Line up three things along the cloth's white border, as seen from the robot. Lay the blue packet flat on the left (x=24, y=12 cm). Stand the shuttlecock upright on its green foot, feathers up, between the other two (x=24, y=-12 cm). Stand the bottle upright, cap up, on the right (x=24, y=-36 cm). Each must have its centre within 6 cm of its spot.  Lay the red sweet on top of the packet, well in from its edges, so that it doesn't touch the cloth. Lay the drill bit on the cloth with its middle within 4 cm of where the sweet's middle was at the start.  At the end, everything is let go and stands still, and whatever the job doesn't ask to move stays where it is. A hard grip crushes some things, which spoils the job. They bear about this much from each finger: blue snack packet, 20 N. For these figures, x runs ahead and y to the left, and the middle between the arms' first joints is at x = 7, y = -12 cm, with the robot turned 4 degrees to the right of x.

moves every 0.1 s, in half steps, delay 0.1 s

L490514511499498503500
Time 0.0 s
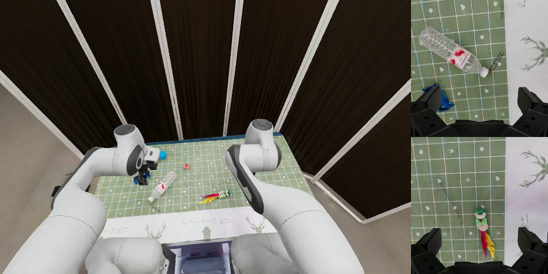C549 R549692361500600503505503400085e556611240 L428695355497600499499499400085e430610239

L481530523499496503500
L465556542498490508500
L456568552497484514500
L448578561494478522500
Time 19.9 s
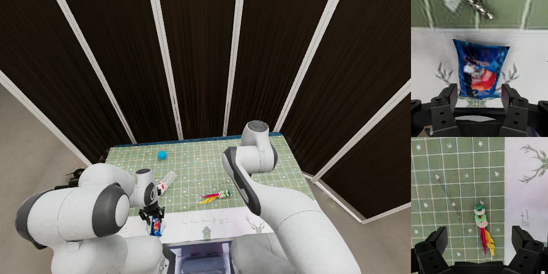C549 R543695360500600503504503400067e555611241 L428757317504588453599501511050e429603282

R396546485500512500469 L436406529
R389550485500512500478 L415412532
R386550484500514500488 L397426531
R386550484500516500500 L396430532
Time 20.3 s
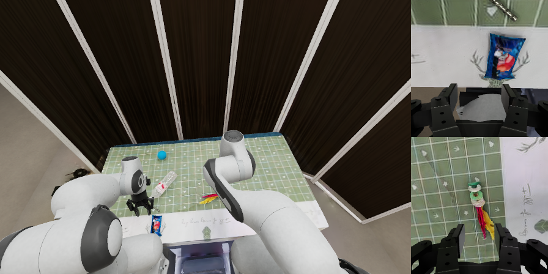C549 R522704356500600503496503400033e554609244 L414739324504588453599501511050e430602267

R386550484498518501500 L396436532
R384550485498518501500 L396438532
R384550485498518501500 L394440533
R384550485500520500500 L394438533
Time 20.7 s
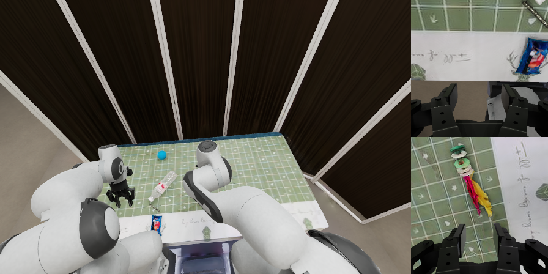C549 R496716352500600502482502402032e549605256 L388724332504588453599501511050e428602270

R386550484500520500500 L402442531
R386548484500520500500 L410446528
R388548488497520499500 L426458524
R386550489497518499500 L438462521
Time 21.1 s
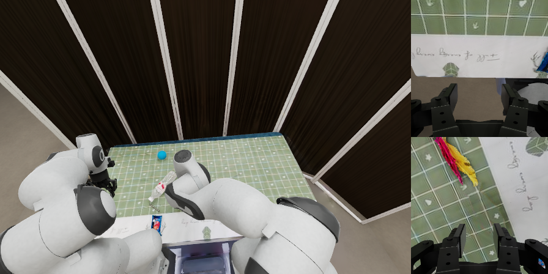C549 R475725348500600501469501405032e543604270 L371715337504588453599501511050e424603276

R386552489500518500500 L457474514
R385552487500518500500 L469478511
R386550484500516500500 L487490505
R386548489499514498500 L497496502
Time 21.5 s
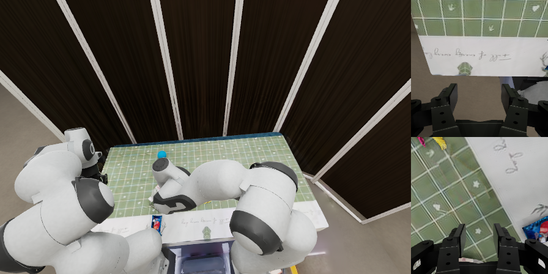C549 R452735344500600500457500410032e535607294 L362709340504588453599501511050e421603280

R394544491501512497500
R403542490501510497500
R420532492502508499500
R433528493500506500500
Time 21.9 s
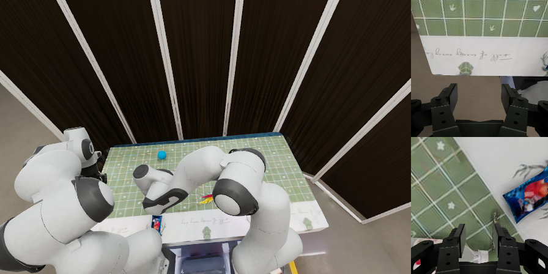C549 R431744341500600500450500414032e525617313 L362709340504588453599501511050e421603281

R454520497
R463516501e461516493
R482508501e475506485
R492502498
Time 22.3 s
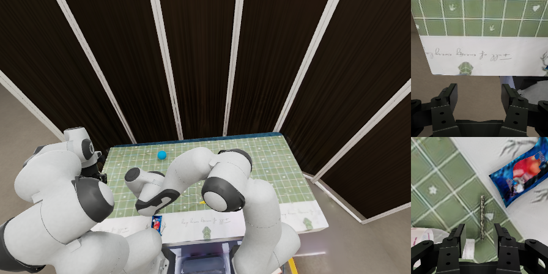C549 R422749340500600499448500415032e518622316 L362709340504588453599501511050e421603281

hold
R506500506
hold
hold
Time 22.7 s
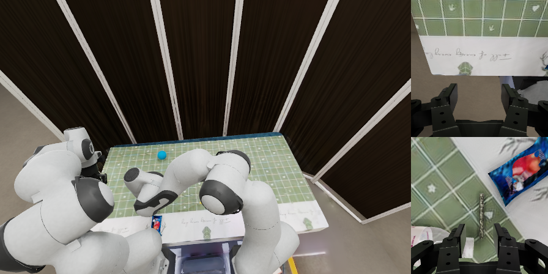C549 R422749340500600500448500415032e517622315 L362709340504588453599501511050e421603280

hold
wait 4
R504522495
R509542492
R509566492
